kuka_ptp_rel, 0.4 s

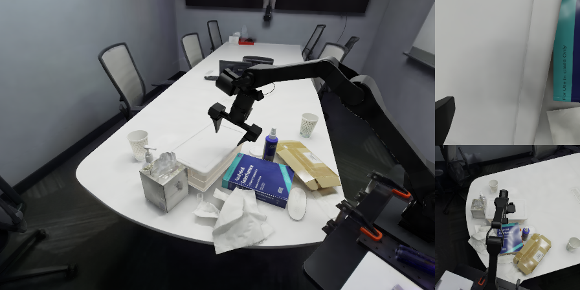R joints 13 142 123 -53 -1 80, 539 126 191, 30 9 -95, -87 -37 -31, 86. Camera 70 572 602, 63 -53 -57, -63 -77 3

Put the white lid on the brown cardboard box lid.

PTP_REL {A1 0.88, A2 3.89, A3 2.21, A4 -0.27, A5 0.66, A6 4.40}
